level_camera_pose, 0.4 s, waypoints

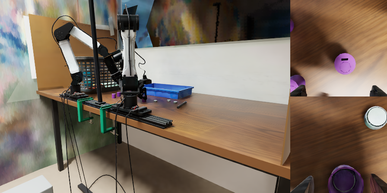R -13 214 1031, 49 83 27, 50 -1 -87, 47. L -162 147 1149, 43 89 11, 25 0 -97, 52. Camera 242, 0 20 98, 100 0 0
R497554508549583527550499413047 L459537537543589511525500403052

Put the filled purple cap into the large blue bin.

R497554507549583528549500413028 L459537537543590511525500403052
